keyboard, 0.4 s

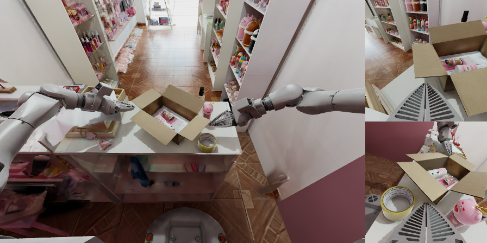R 147 544 479, -80 59 7, -13 -30 95, 0. L -271 539 595, 57 63 53, 64 6 -76, 0. Base. Head 0 48. Camera 624, 0 74 68, 100 0 0

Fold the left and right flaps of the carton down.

R> a17 f12 w2 L> d13 f12 w12
